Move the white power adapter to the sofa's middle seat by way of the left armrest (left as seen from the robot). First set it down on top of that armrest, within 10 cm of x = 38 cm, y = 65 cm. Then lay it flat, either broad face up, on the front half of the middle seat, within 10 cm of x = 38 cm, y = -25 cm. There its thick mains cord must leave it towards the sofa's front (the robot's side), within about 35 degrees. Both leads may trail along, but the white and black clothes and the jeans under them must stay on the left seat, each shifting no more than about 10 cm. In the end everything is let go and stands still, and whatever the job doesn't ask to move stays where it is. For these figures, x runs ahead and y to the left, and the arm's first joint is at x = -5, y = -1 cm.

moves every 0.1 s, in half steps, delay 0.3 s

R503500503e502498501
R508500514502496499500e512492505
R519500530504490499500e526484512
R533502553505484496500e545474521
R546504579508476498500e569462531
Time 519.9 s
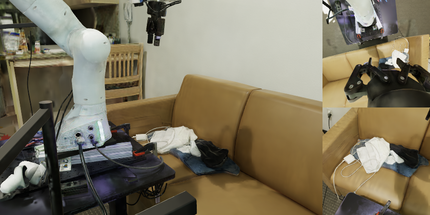C518 R489525523487599500469495595089e398449456

R555506603508470498500e591454546
R564510628510466499500e612448561
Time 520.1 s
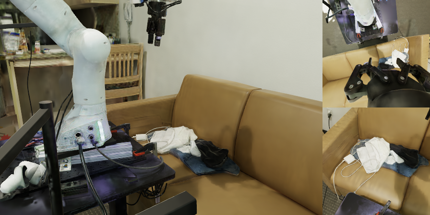C518 R490525524488599501467495594089e399448456

R570518651512462499500e627448578
R571530671513458501500e640452595
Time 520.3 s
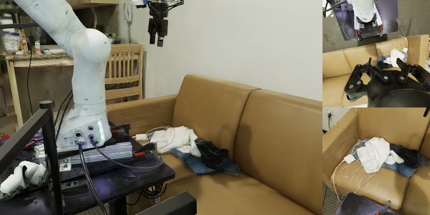C518 R493526528490599502462494592089e402447458

R572542688515454500500e650462609
R568558705515450500500e656474624
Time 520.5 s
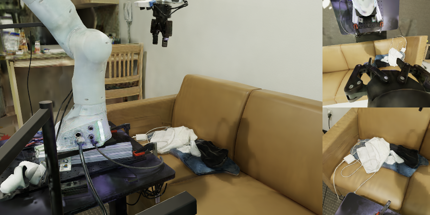C518 R497527536492600503455493589089e408444461

R562576720516448500500e658490638
R550594731518448499500e657508650
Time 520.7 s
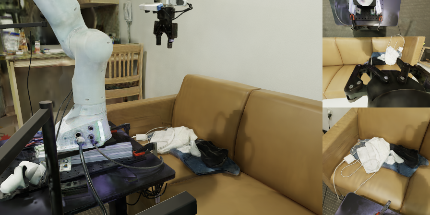C518 R502529548493600506446491584089e417440466

R538614740520446499500e650530662
R524632742520446497500e642550671
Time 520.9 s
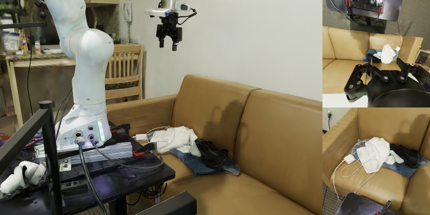C518 R506534561493599508436489576089e427438474

R515598676514462498500e601544628
R504610675514464498500e591560631
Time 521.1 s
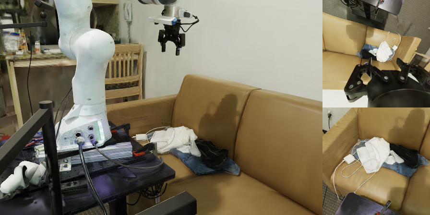C518 R509541577493599512426487566089e438438484

R490622679518460497500e580578634
R475648697522456496500e575600647
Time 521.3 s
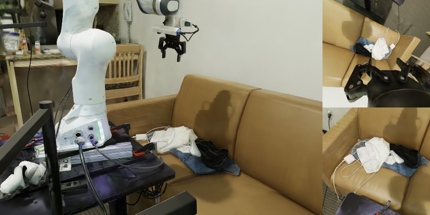C518 R510551593493599515418486556089e447441495

R454682705521454494500e571624661
R465642653515466496500e552602625
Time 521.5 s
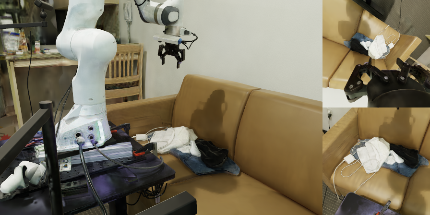C518 R510560604493598517413485548089e454445504

R458656644515468496500e541618621
R451662633517468495500e531630616
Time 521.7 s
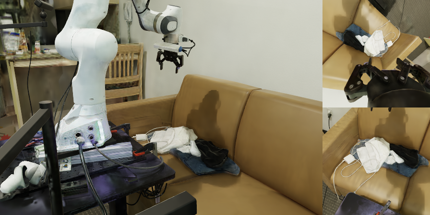C518 R508570617492598521408485537089e458451514

R435680634519464493500e519646617
R416702626518464491500e507666616
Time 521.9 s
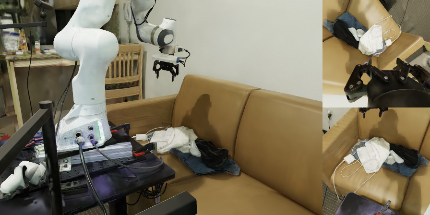C518 R503584628492597523405485528089e462459524

R408714610518466491500e496678609
R406714590518468489500e486680595
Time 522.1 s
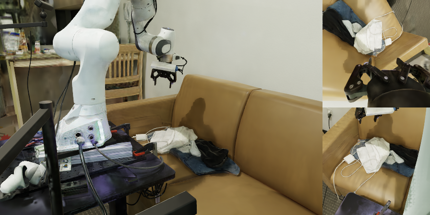C518 R499596636491596525403486519089e464468532

R413702569516472489500e480676578
R423682552515474488500e474664559
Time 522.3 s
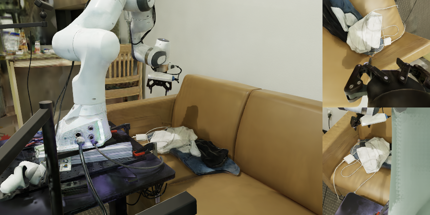C518 R494606642491596527402487512089e465475538

R431660537514478490500e470650543
R439638527514480490500e471632531
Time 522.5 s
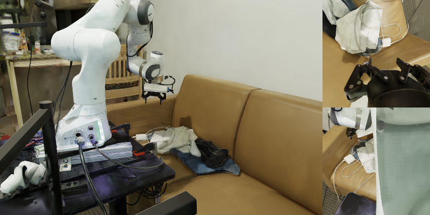C518 R484627648491595530400490501089e463491547

R447616519512484491500e472614520
R459592515510486491500e475594513
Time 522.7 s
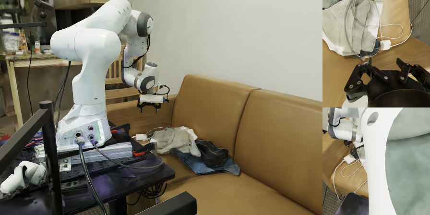C518 R477642650492595531400493494089e461502552

R470568512509490494500e479574508
R483542515507494496500e486550504
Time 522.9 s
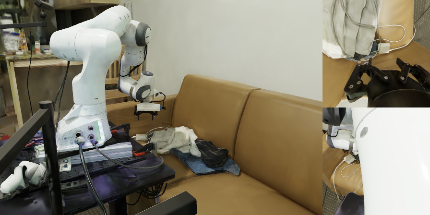C518 R472653650492594533401496489089e459512554

R495518518507496496500e492530502
R499500519506498498500
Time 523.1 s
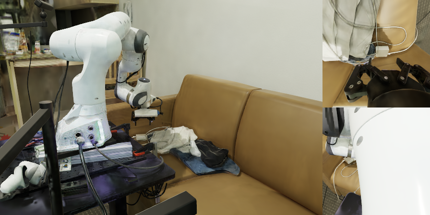C518 R468661649493594534401498486089e457518555

R501492518
R500492516
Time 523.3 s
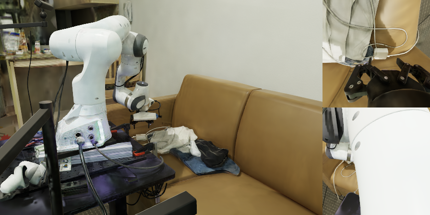C518 R466665649493594534401499484089e456522555

R500494515
R499494513
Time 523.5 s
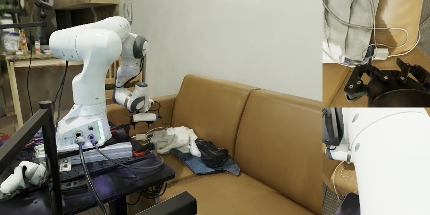C518 R466666649494593535401499484089e456523555

R499496511
R500498506
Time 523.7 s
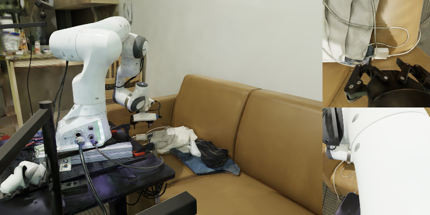C518 R467666650494593535401500484089e456523555

hold
hold
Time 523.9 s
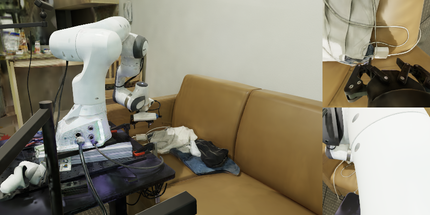C518 R466665651494593536401500483089e456523555

hold
hold
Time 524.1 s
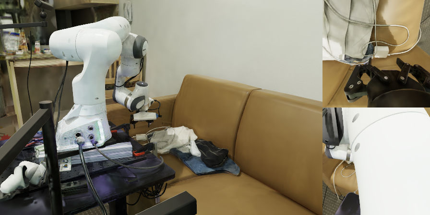C518 R466665651494593536401500483089e456523555

hold
hold
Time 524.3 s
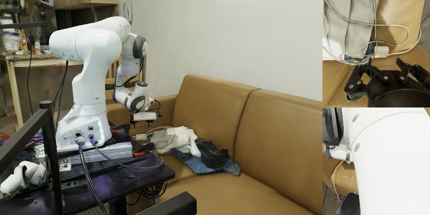C518 R466665651494593536401500483089e456523555

hold
hold
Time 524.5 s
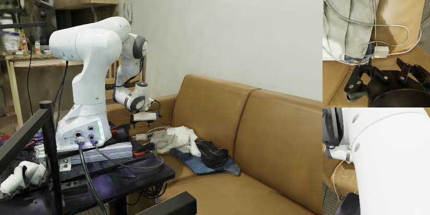C518 R466665651494593537401500483089e456524555

R499512504
R499526511
R496542516
R495556520
R492564525498502501500
R491562527
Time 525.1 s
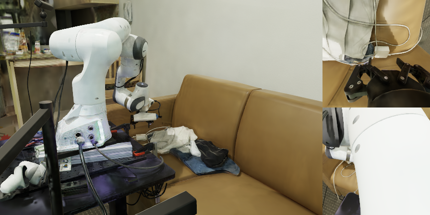C518 R466665652494593537401500483089e456524555

R492550525
R494542522
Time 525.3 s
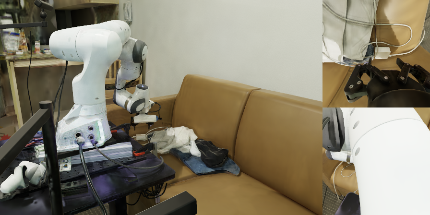C518 R466670653494593537401500484089e455529555

R495532520
R496526518
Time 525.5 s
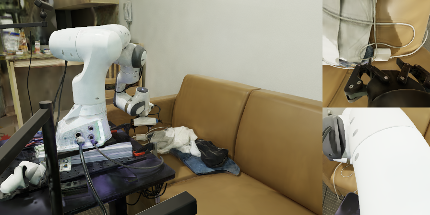C518 R466674654493592538401499484089e454535554

R498518515
R497518513
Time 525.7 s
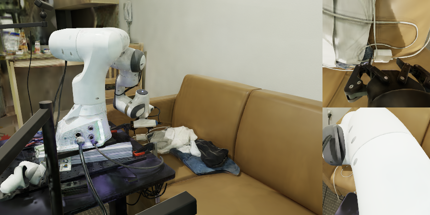C518 R465677655493592538401500484089e453539554

R497518511
R496516507
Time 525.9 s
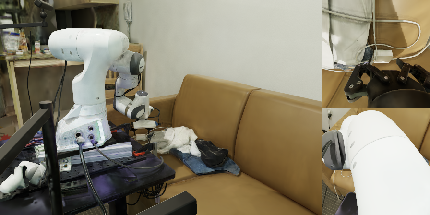C518 R465679656493592538401500484089e452542553

R494518508
R494518508
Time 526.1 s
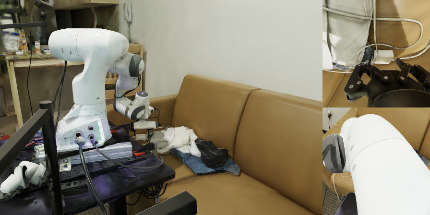C518 R466680657493592538401499484089e451545552

R493514506
R495508505
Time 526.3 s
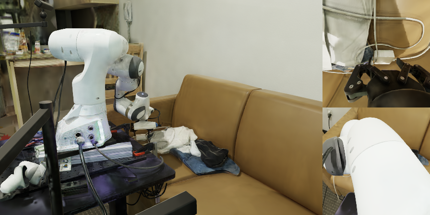C518 R466681658493592538401499484089e451546552

R495504504
R496502501
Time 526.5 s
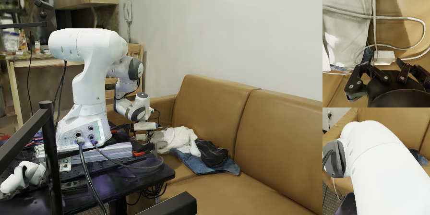C518 R465682658493592538401499484089e450548551

R496502501
R496502499
